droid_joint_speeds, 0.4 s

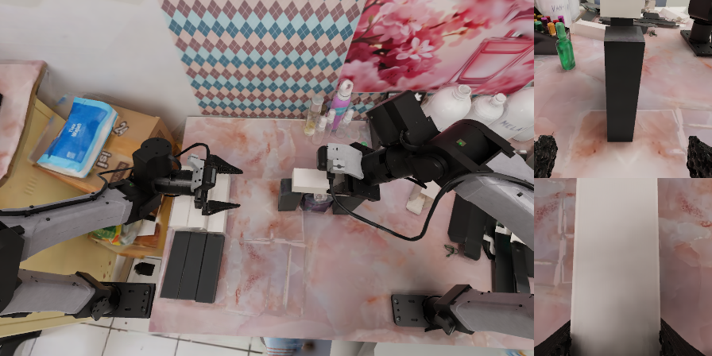R joints 36 91 84 -60 -24 -48, 254 -127 201, 4 55 -84, 100 -4 3, 39. L joints -30 95 40 29 57 23, 256 85 141, 0 -97 -24, -100 0 0, 83. Camera 59 -1 725, 36 2 -93, 3 -100 -1

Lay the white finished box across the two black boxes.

[0.00, 0.00, 0.01, -0.02, 0.01, 0.00, 0.61, 0.00, 0.00, 0.00, 0.00, 0.00, 0.00, 0.12]
